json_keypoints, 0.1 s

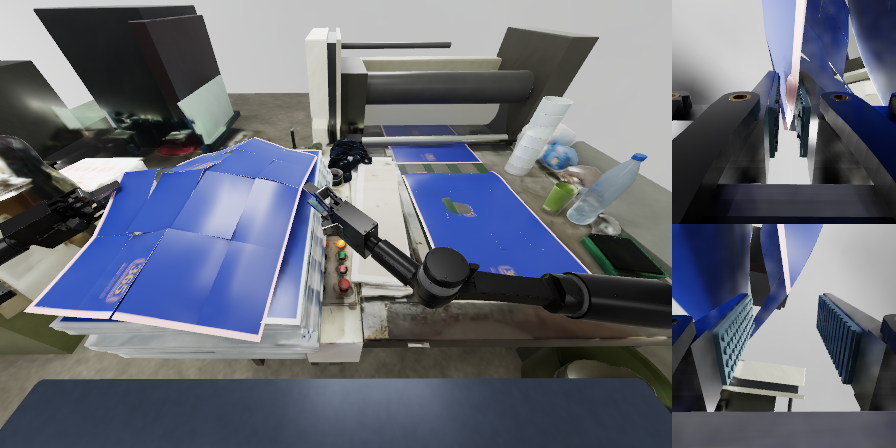R 571 64 295, 76 65 2, -13 12 98, 42. L 588 563 305, 60 -77 24, 41 3 -91, 9. Base. Camera 110 1 647, 71 0 -70, 0 -100 -1
{"right": {"points": [480.3, -14.2, 293.1, 575.2, 60.3, 265.0, 567.4, 67.7, 325.6]}, "left": {"points": [516.0, 654.8, 276.8, 593.3, 563.2, 292.3, 581.7, 562.2, 318.5]}, "base": [0.0, 0.0, 0.000]}

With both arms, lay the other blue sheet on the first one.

{"right": {"points": [478.3, -1.1, 290.7, 574.4, 72.0, 262.1, 566.6, 79.3, 324.3]}, "left": {"points": [516.0, 655.0, 276.5, 591.5, 563.2, 296.0, 583.4, 562.6, 314.3]}}
